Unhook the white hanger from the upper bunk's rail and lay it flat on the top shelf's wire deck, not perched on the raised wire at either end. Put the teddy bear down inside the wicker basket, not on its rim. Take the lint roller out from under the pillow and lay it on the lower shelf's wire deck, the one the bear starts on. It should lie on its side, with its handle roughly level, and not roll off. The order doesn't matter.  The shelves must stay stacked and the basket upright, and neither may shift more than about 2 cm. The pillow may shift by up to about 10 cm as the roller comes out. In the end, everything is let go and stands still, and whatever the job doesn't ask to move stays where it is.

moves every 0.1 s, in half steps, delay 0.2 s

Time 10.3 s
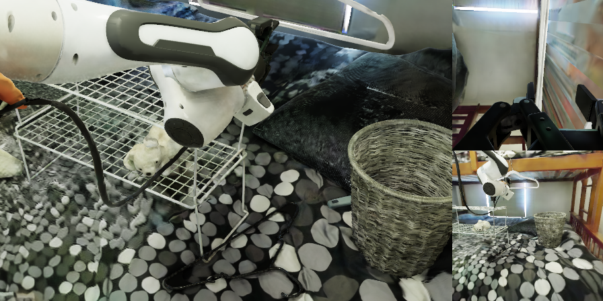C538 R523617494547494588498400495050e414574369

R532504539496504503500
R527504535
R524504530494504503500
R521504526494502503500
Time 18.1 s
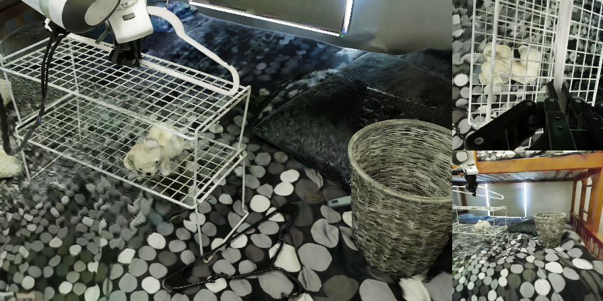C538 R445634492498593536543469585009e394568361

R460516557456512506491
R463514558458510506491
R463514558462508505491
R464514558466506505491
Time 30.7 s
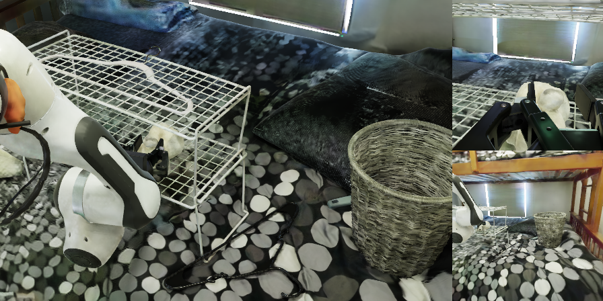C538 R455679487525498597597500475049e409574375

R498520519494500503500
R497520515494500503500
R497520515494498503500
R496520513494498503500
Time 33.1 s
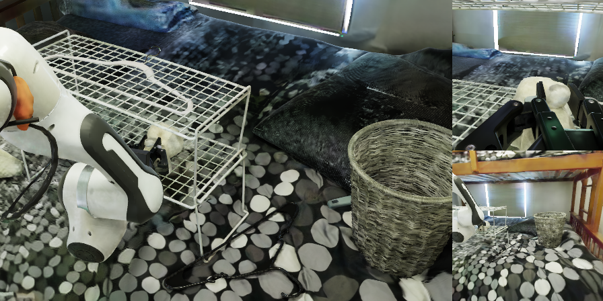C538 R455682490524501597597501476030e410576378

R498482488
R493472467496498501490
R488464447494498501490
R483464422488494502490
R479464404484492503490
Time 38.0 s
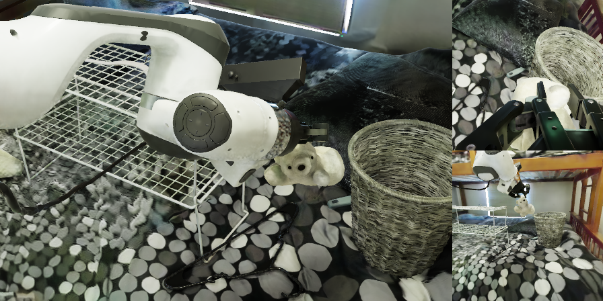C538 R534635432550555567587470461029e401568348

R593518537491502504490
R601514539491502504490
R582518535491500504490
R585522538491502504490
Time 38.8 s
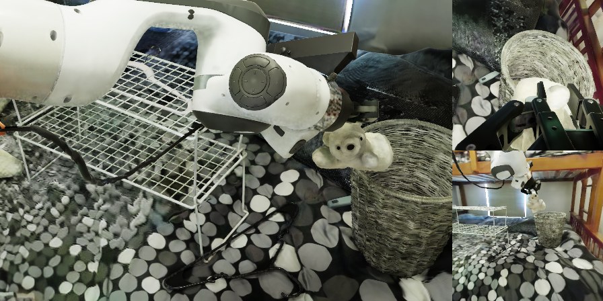C538 R556631439556557560583466455029e415573363

R596530555490506502490
R597534558488506502490
R598534562488508502490
R583536559491506504490
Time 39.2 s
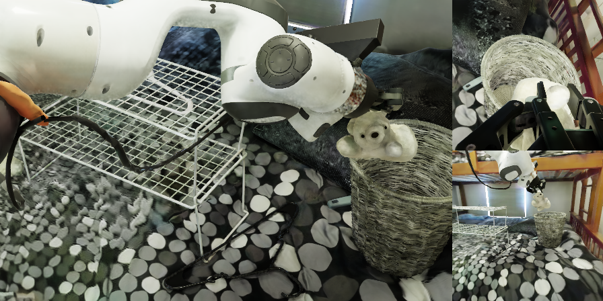C538 R568629444560557556580464451029e423578371

R575538561491504504490
R566540558491504504490e564568557
R561538553489502504490
R547540542491500506490
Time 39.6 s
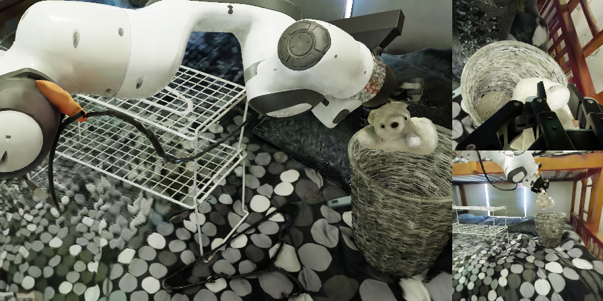C538 R579629451564557551576461448029e430585379

R543540532491500506490
R540542525491500508490
R537542523491500508490
R533542522491500508490
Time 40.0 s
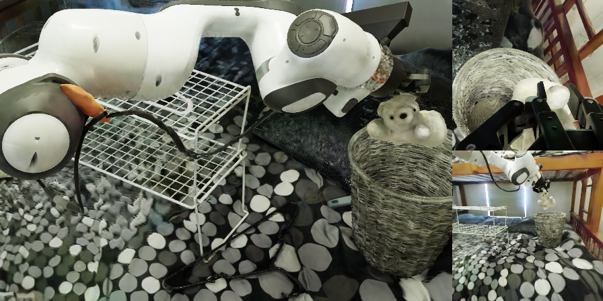C538 R583629455566557549575460446029e434589382

R529544521491500506490
R527546521491500506490
R525546522491498506490
R522546520491498508490
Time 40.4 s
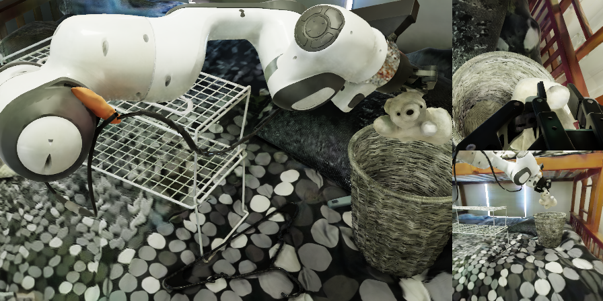C538 R587629457567557548573460445029e437593385

R518546517491498508490
R514546511491498508490
R512546508491498508490
R508546509491496508490
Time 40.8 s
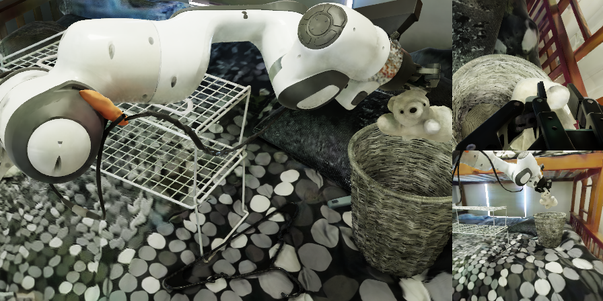C538 R589629459568557547573460444029e438595386

R505546507491496508490
R507540505493498507490
R507526503495498505490
R504512501
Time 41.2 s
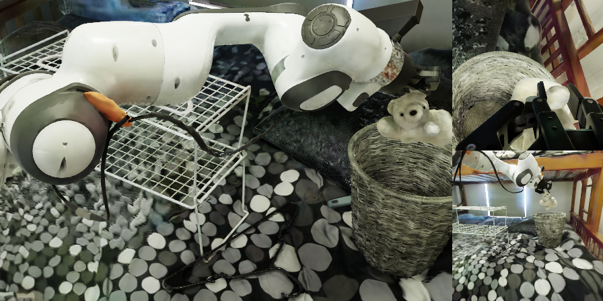C538 R589633460565560546574460446029e439597387

hold
R498494500
R496494501
R496498499
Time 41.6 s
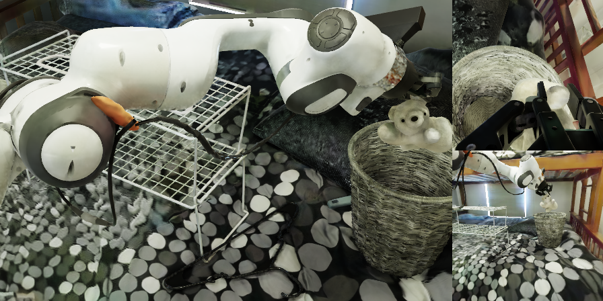C538 R590635460565561546575460447028e441599387

R496500499
R496502499
R496502499
R496502499
R496502499
R496502499
R498510498
R500518500498502502490
R505542503499504504490
R512564508497506507490
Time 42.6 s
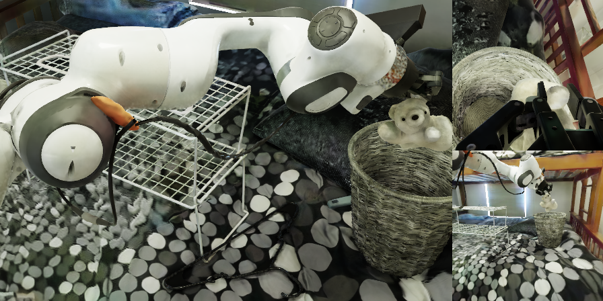C538 R590635460564562546575461447028e441599388

R518586511495508507490
R523598514493510507490
R527594515493508505490
R530590517493508504490
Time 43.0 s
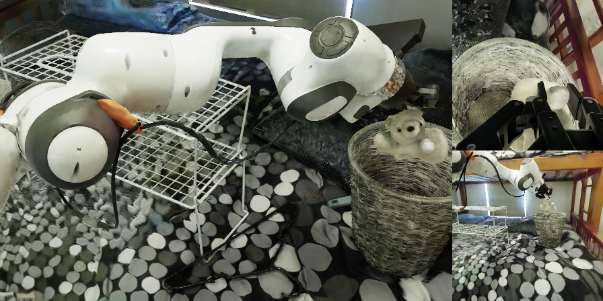C538 R590646460562565543576464446028e442602389

R530588519493506504490
R530586519494506503490
R528588519493506505490
R528590517493504505490
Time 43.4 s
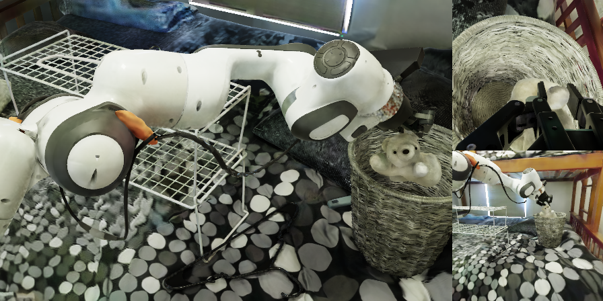C538 R592660461561570538575465444028e446609392

R527576515495504505490
R527576513495502505490
R525580513495502505490
R521568512495500505490
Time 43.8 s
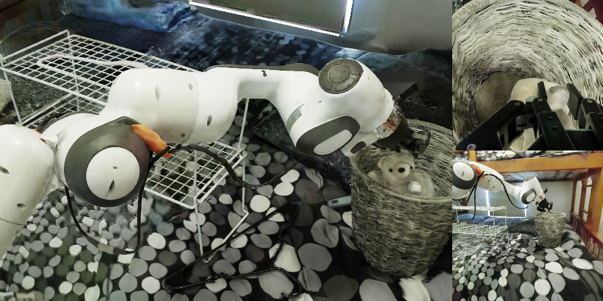C538 R594675462557574535576468443028e450619394

R519574515495500505490
R517572515495500505490
R517558515
R515554513496498503490
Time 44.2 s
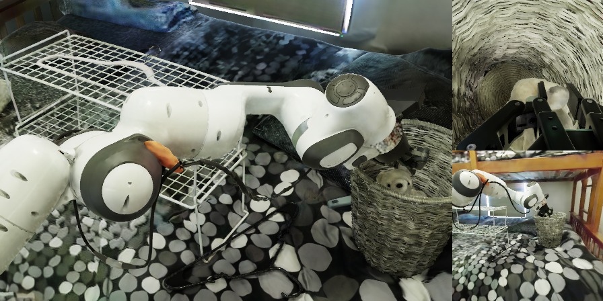C538 R595685462554578532577470443028e452626395

R513548514496498503490
R511544512496498503490
R511530512
R511526512
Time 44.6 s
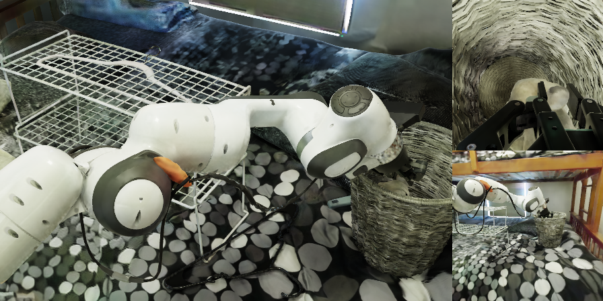C538 R596693463551580531578472444028e455633394

R508524511498498500490
R506524511
R506524511
R506518511500498500490
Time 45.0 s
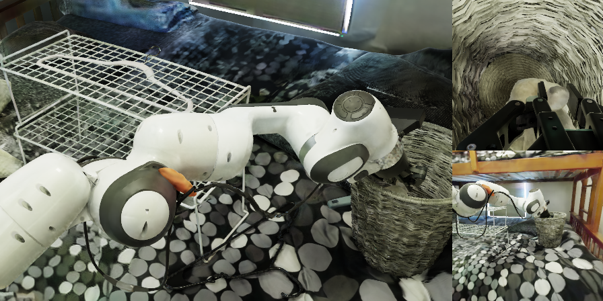C538 R596697463550581530578472444028e457637393

R506520509
R506520509498498500490
R504520509
R504516511
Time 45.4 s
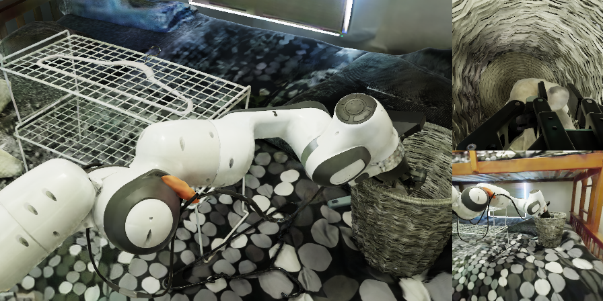C538 R596699463549582530578473444028e458640392

R502514512
R502510510
R502508510
R502506508
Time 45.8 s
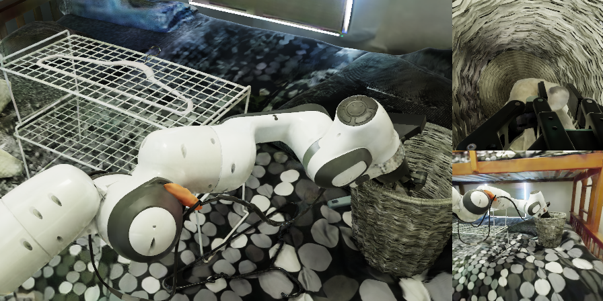C538 R597700463549582530579473444027e458643391

R502504508
R502504508
R501504506
hold
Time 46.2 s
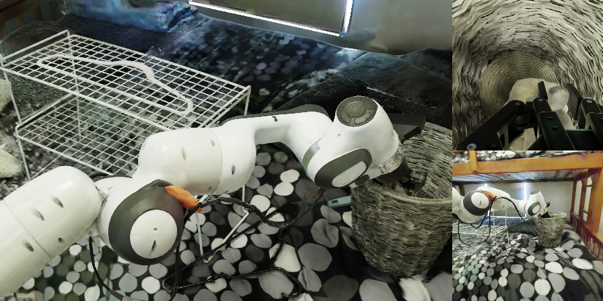C538 R597700464549582530579473445027e459644391

hold
hold
R502496498
R500496498
